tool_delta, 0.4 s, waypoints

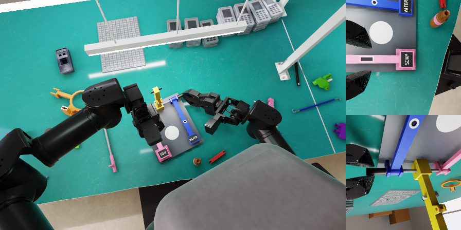R 54 823 324, -78 44 45, -22 -86 45, 15. L -79 786 146, 13 96 -23, -90 1 -43, 43. Camera 861, 0 96 27, 100 0 0

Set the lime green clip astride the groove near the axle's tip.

R500500501500500501525 L500500500500500500501
